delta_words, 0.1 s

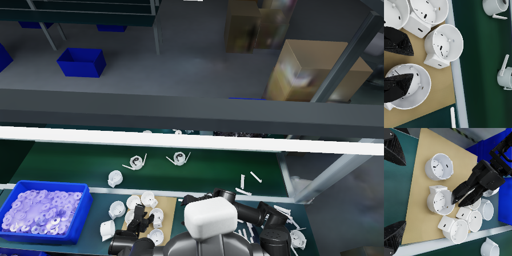R -41 1217 341, -66 75 -5, -5 2 100, 92. L -238 1306 367, 18 76 62, 97 -3 -25, 31. Camera 1383, 2 77 63, 100 -2 0

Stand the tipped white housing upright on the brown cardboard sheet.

R right 0 tipaway 0 L left 14 up 24 near 16 tipleft 6 open 1
